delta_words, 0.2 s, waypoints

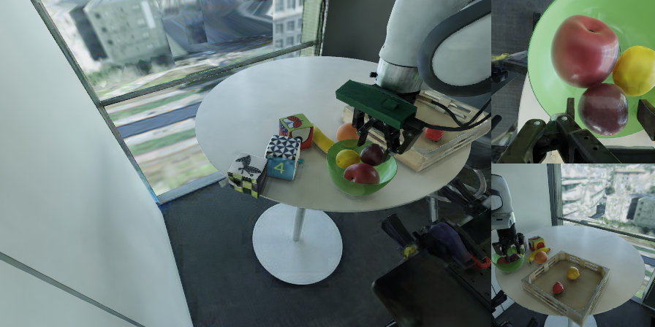R 270 400 413, 0 100 -2, -51 2 86, 65. Camera 496, -6 71 70, 100 9 0

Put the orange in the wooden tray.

R up 30 tipaway 1 close 1
